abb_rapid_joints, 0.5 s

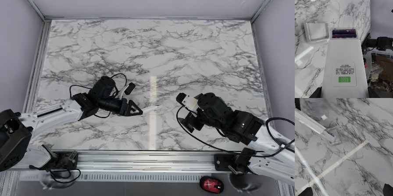R joints 51 66 48 -35 0 -4, 197 -159 145, 38 46 -80, 81 -59 4, 91. L joints -43 97 48 3 47 -47, 198 40 97, -16 -86 -49, -19 -46 86, 55. Camera 20 -7 863, 30 0 -95, 1 -100 0
T_ROB_R: MoveAbsJ [51.1,66.3,48.1,-35.1,0.0,-4.1], vmax, fine, tool0;
T_ROB_R: g_MoveTo 91.5;
T_ROB_L: MoveAbsJ [-43.0,97.1,48.4,2.7,47.1,-47.3], vmax, fine, tool0;
T_ROB_L: g_MoveTo 54.6;

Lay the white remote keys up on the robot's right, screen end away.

T_ROB_R: MoveAbsJ [66.1,76.8,41.1,6.1,18.9,-21.4], vmax, fine, tool0;
T_ROB_R: g_MoveTo 92.6;
T_ROB_L: MoveAbsJ [-37.5,101.4,60.2,-5.4,60.2,-99.5], vmax, fine, tool0;
T_ROB_L: g_MoveTo 44.2;
